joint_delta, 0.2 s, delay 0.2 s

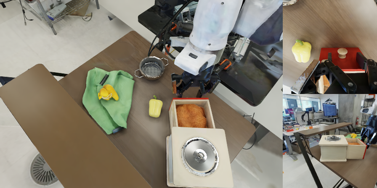R joints -4 29 18 -142 12 182 -50, 492 147 66, 17 19 -97, -75 67 -1, 60. Camera 793 226 618, -31 -31 -90, -74 68 2

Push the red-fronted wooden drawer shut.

R546568501583523531542499
